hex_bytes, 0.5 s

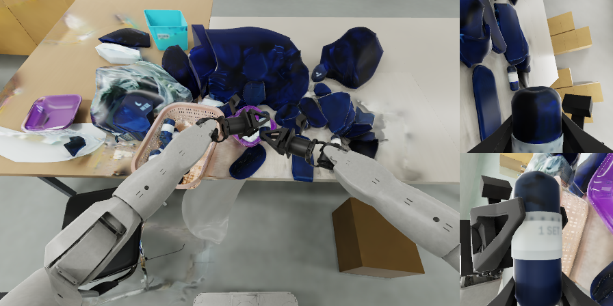R 114 609 458, -85 17 50, 29 94 16, 35. L 114 599 516, 92 20 35, 28 -94 -21, 37. Base. Head 0 57. Camera 799, -1 84 54, 100 1 0

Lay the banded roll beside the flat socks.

85D83D7ED7CC8387FDC737C88268157EA7D780570B800800800800800
